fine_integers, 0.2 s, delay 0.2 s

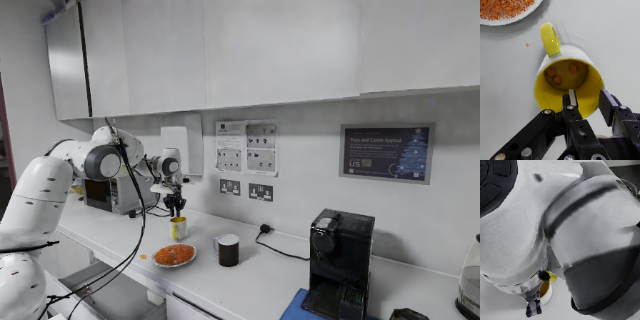R 639 185 114, 0 0 -100, -21 98 0, 30. Camera -101 -767 552, 80 58 -14, 59 -81 -2
63934,18505,11418,-3353,31214,6,3046

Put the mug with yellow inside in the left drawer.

63166,20543,12811,-3299,31240,35,3041
